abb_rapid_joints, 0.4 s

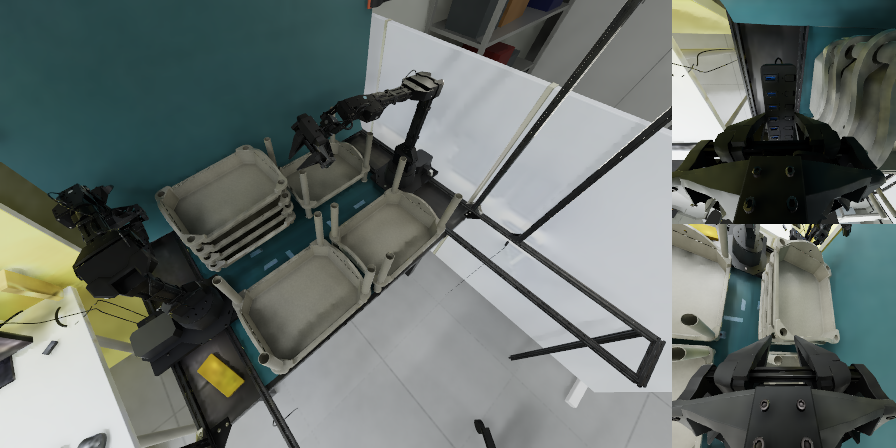R joints -3 -6 0 -19 52 -11, 75 0 344, 30 69 -66, 89 5 46, 36. L joints 100 -18 28 -1 83 9, 244 504 193, -4 -3 -100, 1 -100 3, 46. Camera -451 275 867, 43 -36 -83, -63 -77 0
T_ROB_R: MoveAbsJ [-3.0,-5.9,0.4,-19.3,52.2,-11.0], vmax, fine, tool0;
T_ROB_R: g_MoveTo 36.1;
T_ROB_L: MoveAbsJ [99.9,-18.4,27.9,-1.4,83.2,8.7], vmax, fine, tool0;
T_ROB_L: g_MoveTo 46.2;

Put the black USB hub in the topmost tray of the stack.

T_ROB_R: g_MoveTo 36.5;
T_ROB_L: MoveAbsJ [88.2,-19.4,8.0,-2.7,102.5,-3.8], vmax, fine, tool0;
T_ROB_L: g_MoveTo 0.0;
